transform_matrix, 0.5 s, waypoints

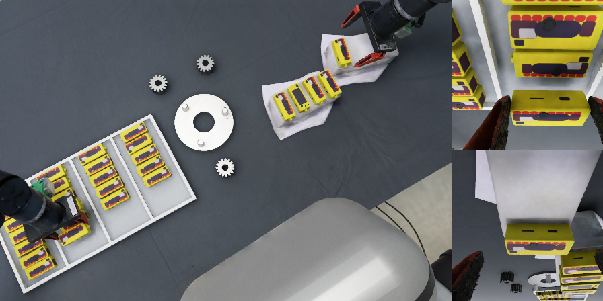R 384 -425 110, 13 39 -91, -95 31 0, 85. L 383 293 54, -31 3 -95, -6 -100 -1, 60. Camera 217 8 919, 15 -10 -98, -55 -84 0
right matrix: -0.282 -0.950 0.132 0.384 -0.867 0.311 0.390 -0.425 -0.412 -0.004 -0.911 0.110; gripper: 0.085
left matrix: 0.950 -0.064 -0.307 0.383 -0.059 -0.998 0.026 0.293 -0.308 -0.007 -0.951 0.054; gripper: 0.060

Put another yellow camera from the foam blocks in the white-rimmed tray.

right matrix: -0.284 -0.950 0.128 0.384 -0.866 0.312 0.392 -0.424 -0.412 0.001 -0.911 0.089; gripper: 0.087
left matrix: 0.949 -0.062 -0.308 0.384 -0.058 -0.998 0.021 0.290 -0.308 -0.002 -0.951 0.033; gripper: 0.047
